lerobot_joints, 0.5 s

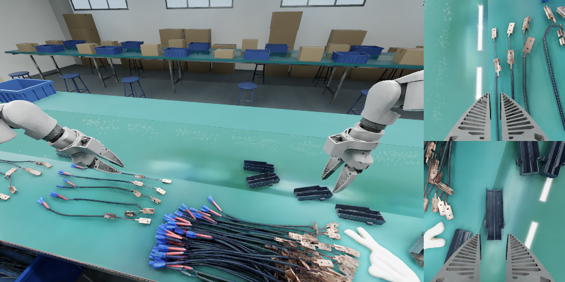R joints 65 -72 -158 -101 19 -11 63, 300 -412 67, -1 7 -100, 100 9 0, 54. L joints 46 76 26 -79 -4 -24 -70, 386 406 62, 29 -37 -88, -90 21 -38, 21. Base. Camera -115 23 564, 81 0 -59, 0 -100 -1
{"right_j1.pos": 65.0, "right_j2.pos": -72.0, "right_j3.pos": -157.6, "right_j4.pos": -101.1, "right_j5.pos": 18.6, "right_j6.pos": -11.1, "right_j7.pos": 63.0, "right_grip.pos": 45, "left_j1.pos": 45.5, "left_j2.pos": 76.3, "left_j3.pos": 26.3, "left_j4.pos": -79.5, "left_j5.pos": -3.6, "left_j6.pos": -24.1, "left_j7.pos": -69.9, "left_grip.pos": 17, "forward.pos": 0.0, "left.pos": 0.0, "turn_left.pos": 0.0}

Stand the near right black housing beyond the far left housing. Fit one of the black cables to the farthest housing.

{"right_j1.pos": 58.7, "right_j2.pos": -70.2, "right_j3.pos": -156.5, "right_j4.pos": -99.3, "right_j5.pos": 19.1, "right_j6.pos": -9.9, "right_j7.pos": 58.4, "right_grip.pos": 45, "left_j1.pos": 48.2, "left_j2.pos": 74.8, "left_j3.pos": 27.4, "left_j4.pos": -85.1, "left_j5.pos": -0.9, "left_j6.pos": -18.2, "left_j7.pos": -65.6, "left_grip.pos": 18, "forward.pos": 0.0, "left.pos": 0.0, "turn_left.pos": 0.0}
